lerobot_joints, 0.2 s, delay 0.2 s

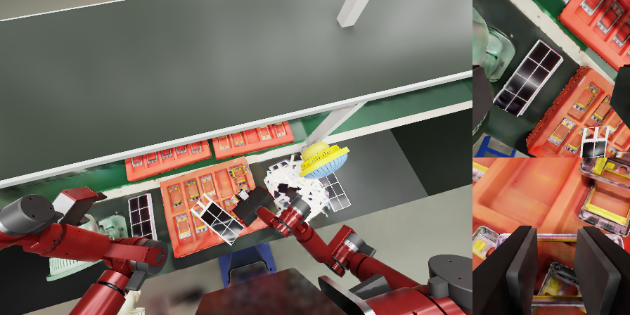R joints 115 -102 -119 -90 0 79 3, 360 -51 85, 56 30 -77, 48 -88 0, 23. L joints -138 -113 88 -113 36 142 -23, 419 430 299, 27 1 -96, 64 -75 17, 78. Camera 275 -8 904, 30 -8 -95, -25 -97 0
{"right_j1.pos": 115.4, "right_j2.pos": -102.1, "right_j3.pos": -118.8, "right_j4.pos": -90.2, "right_j5.pos": 0.3, "right_j6.pos": 78.6, "right_j7.pos": 3.3, "right_grip.pos": 29, "left_j1.pos": -138.0, "left_j2.pos": -113.5, "left_j3.pos": 88.5, "left_j4.pos": -113.4, "left_j5.pos": 36.4, "left_j6.pos": 142.0, "left_j7.pos": -22.7, "left_grip.pos": 100}

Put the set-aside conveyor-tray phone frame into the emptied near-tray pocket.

{"right_j1.pos": 115.0, "right_j2.pos": -101.7, "right_j3.pos": -119.2, "right_j4.pos": -88.9, "right_j5.pos": 0.4, "right_j6.pos": 76.9, "right_j7.pos": 3.6, "right_grip.pos": 28, "left_j1.pos": -138.0, "left_j2.pos": -113.5, "left_j3.pos": 88.5, "left_j4.pos": -113.4, "left_j5.pos": 36.4, "left_j6.pos": 142.0, "left_j7.pos": -22.7, "left_grip.pos": 100}
